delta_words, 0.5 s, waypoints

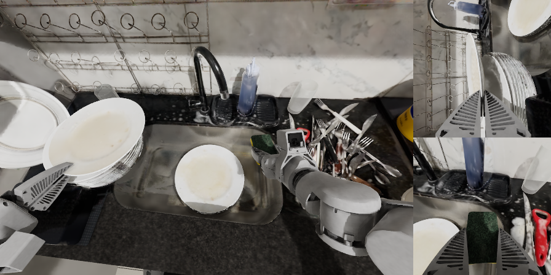R 166 524 251, -5 74 67, 100 -1 9, 65. L -387 398 149, 22 34 92, -7 94 -33, 5. Camera 717, -5 87 50, 100 6 0

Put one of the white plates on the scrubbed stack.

R tipaway 0 close 5 L left 51 down 33 away 2 tipnear 1 ccw 6 close 5
